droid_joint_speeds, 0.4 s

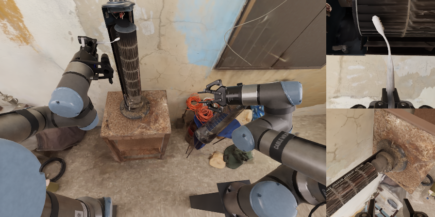R joints -70 -77 -144 -2 121 101, 408 -211 801, 42 69 -59, -76 -9 -65, 40. L joints -87 -95 -132 45 83 90, 584 223 949, 100 -7 -5, -5 0 -100, 9. Camera 40 34 1303, 53 -12 -84, -10 -99 7

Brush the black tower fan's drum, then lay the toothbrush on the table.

[0.00, 0.00, 0.00, 0.00, 0.00, 0.00, 0.55, -0.11, -0.01, 0.03, -0.02, 0.11, -0.01, 1.00]
